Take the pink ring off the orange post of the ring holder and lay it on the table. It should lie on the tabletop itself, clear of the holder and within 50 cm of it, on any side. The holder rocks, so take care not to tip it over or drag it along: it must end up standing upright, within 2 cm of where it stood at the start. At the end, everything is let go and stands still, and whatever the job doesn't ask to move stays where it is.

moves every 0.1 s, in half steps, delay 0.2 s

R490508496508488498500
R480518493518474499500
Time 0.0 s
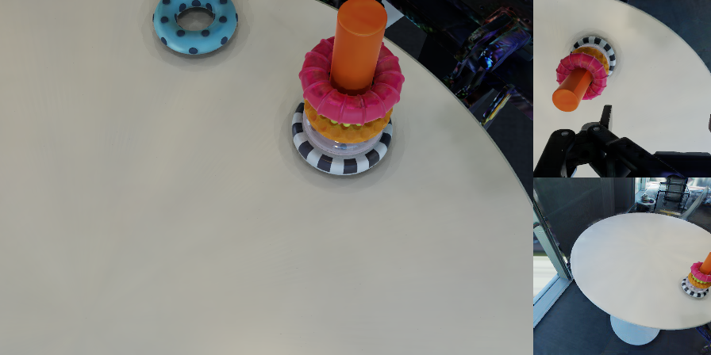C563 R557577324489599494581506441088e615482433

R470526487526462499500
R465530481532456497500
R463532477534454495500
R461532475536454493500
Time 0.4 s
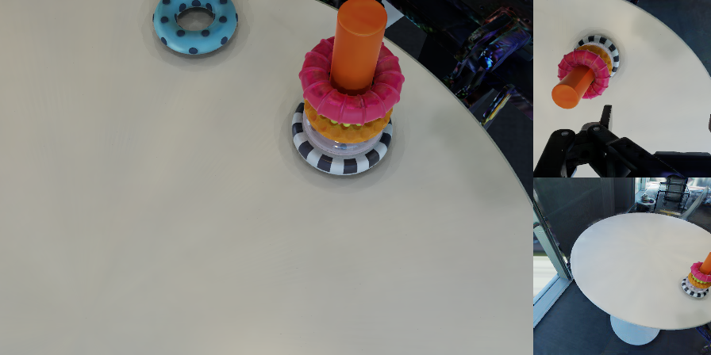C563 R555581324488599500588511454088e612481428

R459532474536454493500
R459530474536452493500
R461530477534452495500
R461532477534452495500
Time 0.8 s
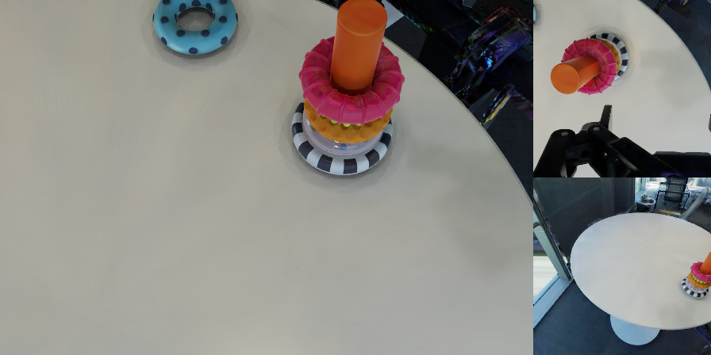C563 R550587322488598515597515480088e602478416

R465532477536454495500
R467532477536452495500
R469532477536452495500
R469534479534452497500
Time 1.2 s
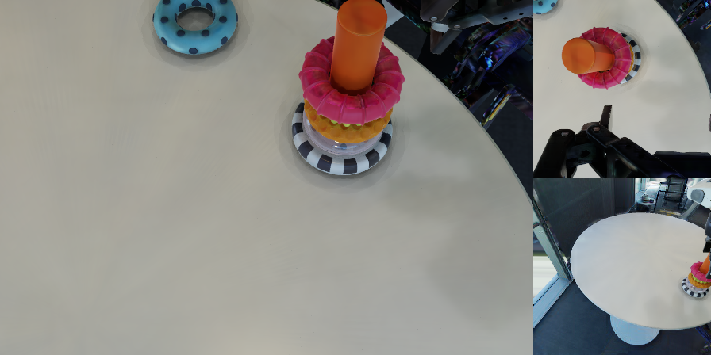C563 R546593320485595527599515505088e594479405

R469534481534454497500
R471534483534454497500
R470534487534452497500
R472534489536452497500
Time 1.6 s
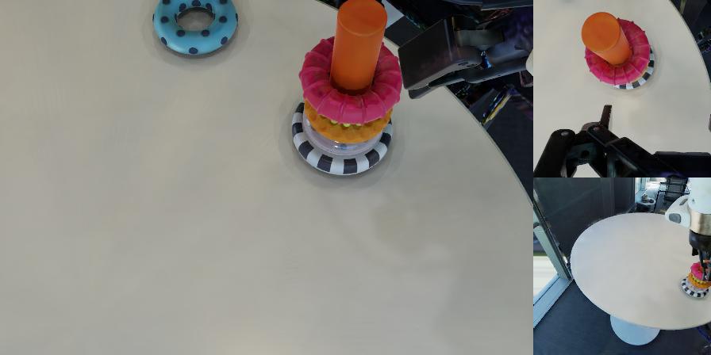C563 R543599319479591536596512527088e588480397

R472534493534454497500
R472534495534454497500
R474530497524468497500
R478524501516480499500
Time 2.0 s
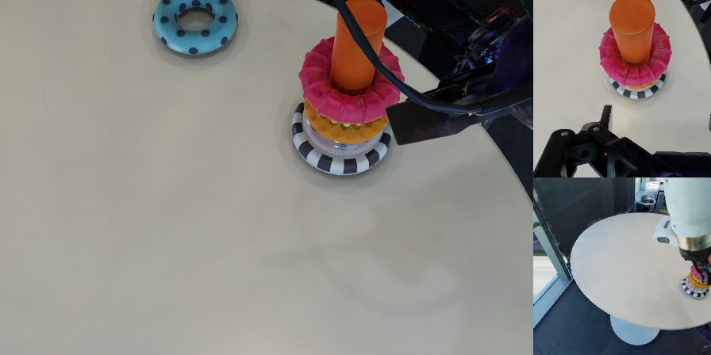C563 R540605319471585544587504549088e584483389

R482510499510490498500
R484500495506494500500
R486492493
R486490491
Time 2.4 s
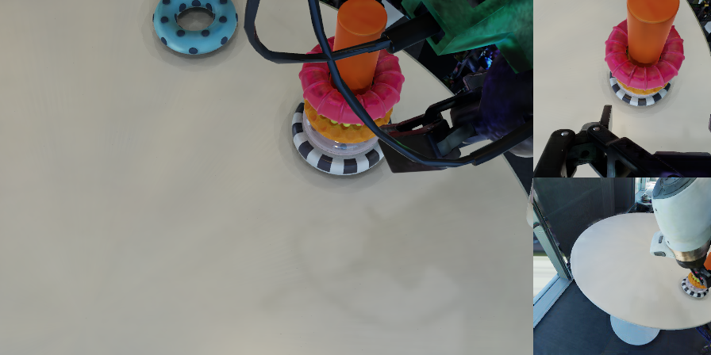C563 R539610320468583547583500556088e581485386

R486490493
R486490493
R488492496
R492496496
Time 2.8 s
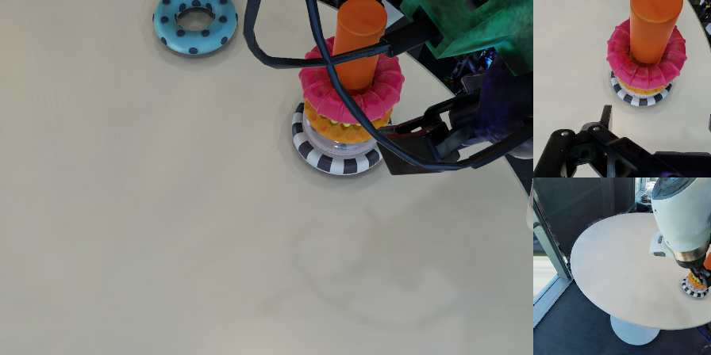C563 R538609320468582547582500557088e581485385

R494498498
hold
hold
hold
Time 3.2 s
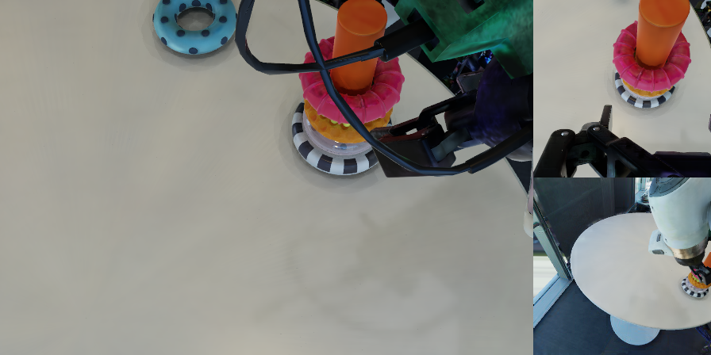C563 R537609319467582547582500557088e581485385

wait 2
R493510514
R485522523
R477540535
R474550541
R479554539
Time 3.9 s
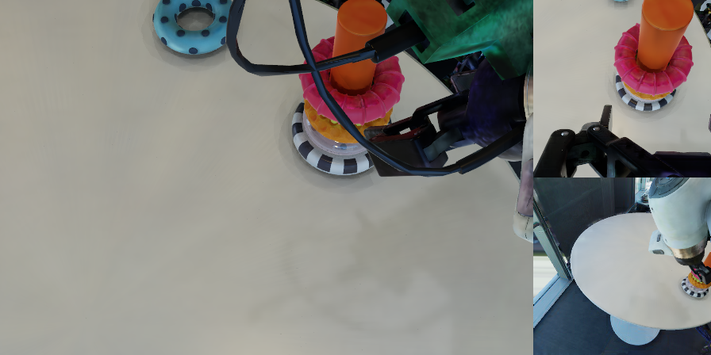C563 R535610321467581549582499557088e580486384

R489542528
R493536522
R497530516
R497530516494500500500
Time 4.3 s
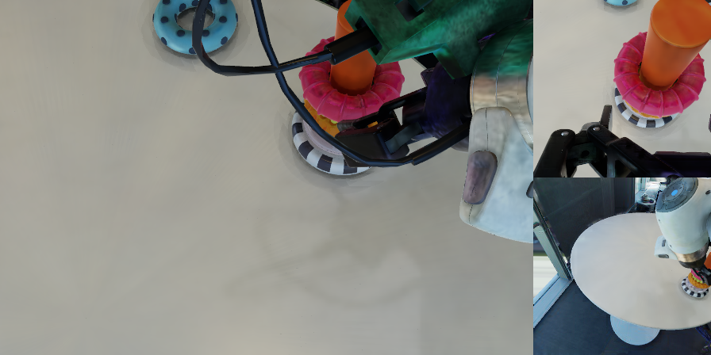C563 R531616326468581549582498557088e578486384

R497528516494500502500
R497528514494500502500
R497526514494502502500
R500526512494502502500
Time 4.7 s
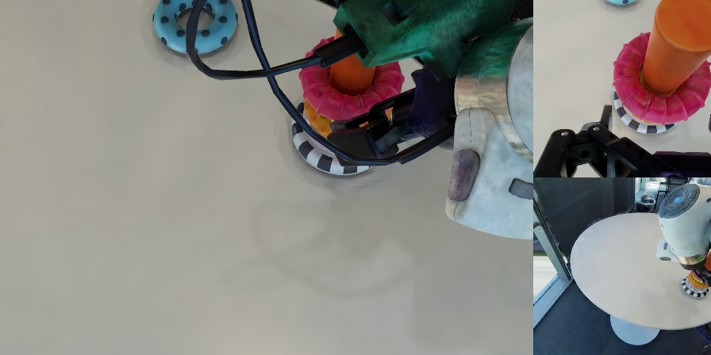C563 R530618328467581549582498558088e577487383

R500526512494502502500
R502522510494502502500
R504518508492504502500
R504514504492504502500
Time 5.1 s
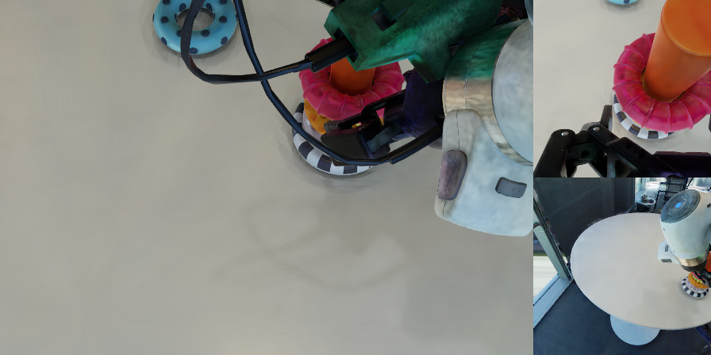C563 R529621329467581549581497558088e576487383

R504512504492504502500
R506510504494504502500
R506510504494504502500
R506508504494502502500
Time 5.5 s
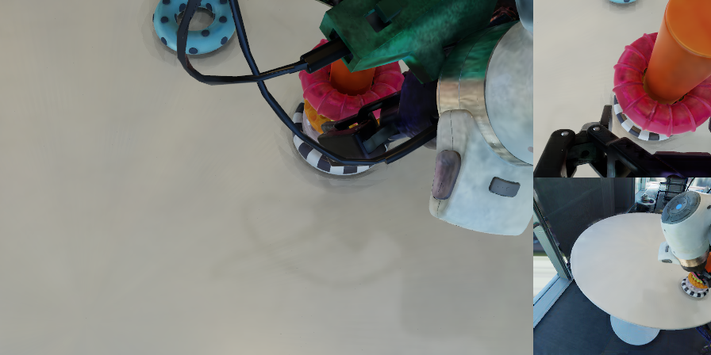C563 R529622329468581549582498558088e576487383

R504504504
R502498504
R500494502
R500492502
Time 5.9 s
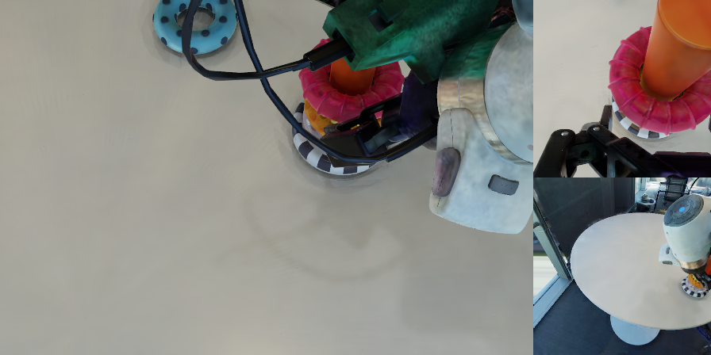C563 R530623329468582547582499557088e576487383

R500492500
R500494502
R500496500
hold
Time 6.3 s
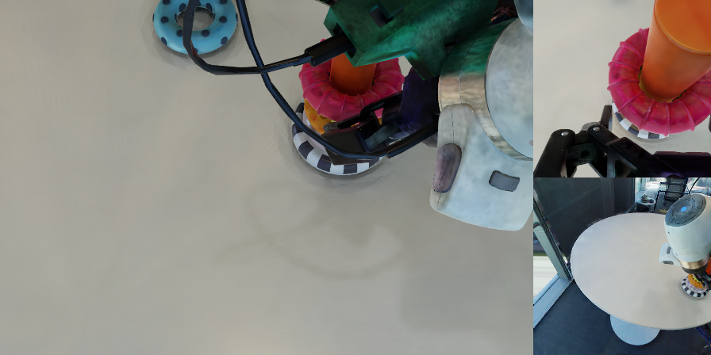C563 R530622329468582547582500557088e576487384

hold
hold
hold
R502502500502500500460
R500502500502500500460
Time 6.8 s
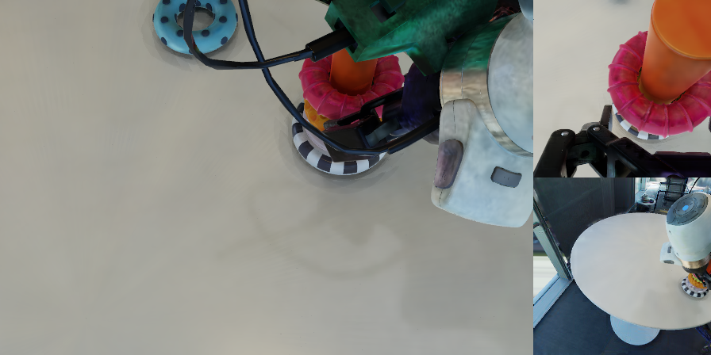C563 R530622330467582547582500557088e577486384

R502502500502500500460
R502502498500500500460
R502502498500500500460
R500502500500500500460
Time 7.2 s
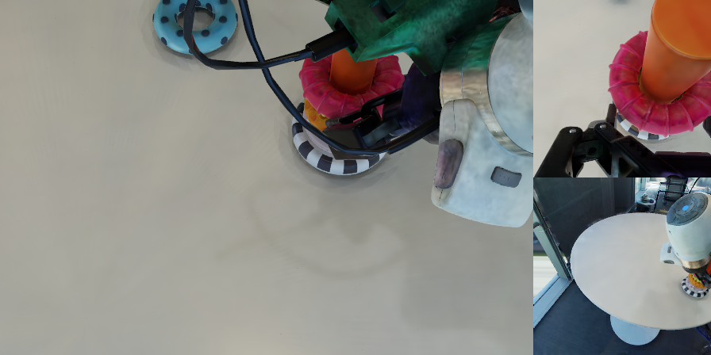C563 R530622330467582547582500557080e577486384

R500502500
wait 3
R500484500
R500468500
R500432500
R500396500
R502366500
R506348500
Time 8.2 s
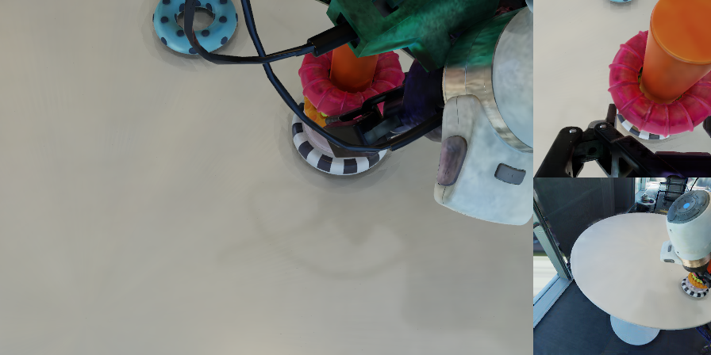C563 R529618329466582547582502557080e579485387

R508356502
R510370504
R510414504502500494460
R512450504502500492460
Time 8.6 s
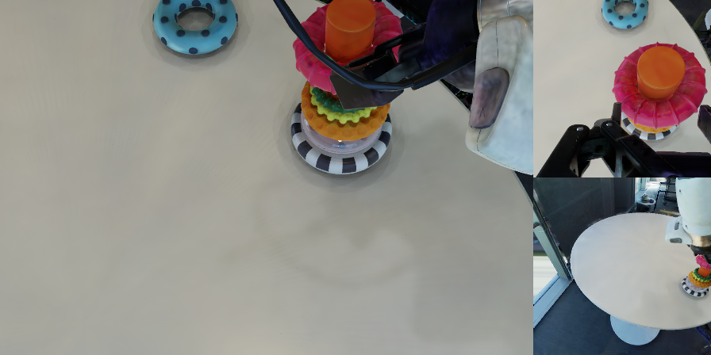C563 R528597329464581546582504557061e586481395

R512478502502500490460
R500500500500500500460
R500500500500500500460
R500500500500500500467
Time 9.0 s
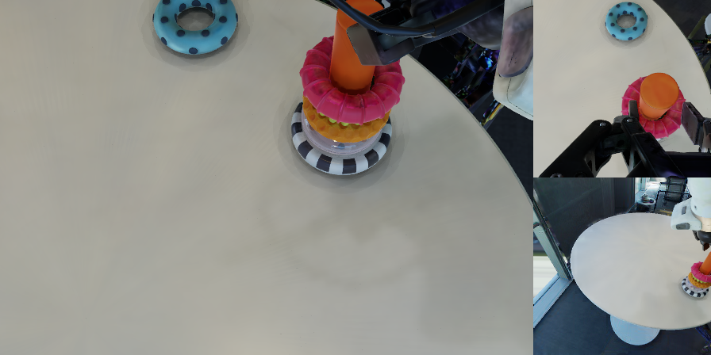C563 R528593329464581546582504557034e588480398

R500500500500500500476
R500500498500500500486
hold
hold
